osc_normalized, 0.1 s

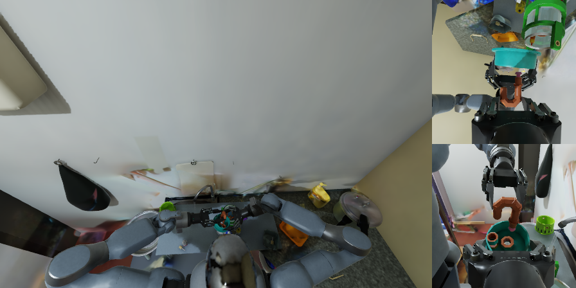R 297 -9 331, -12 88 -46, 99 10 -8, 86. L 300 -11 415, 13 -97 -22, 97 17 -15, 45. Camera -41 38 1313, 70 -3 -72, -5 -100 -1

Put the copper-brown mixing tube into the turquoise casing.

[0.000, 0.000, 0.000, 0.000, 0.000, 0.000, -0.38, -0.006, -0.006, -0.009, 0.003, -0.009, -0.007, 0.41]
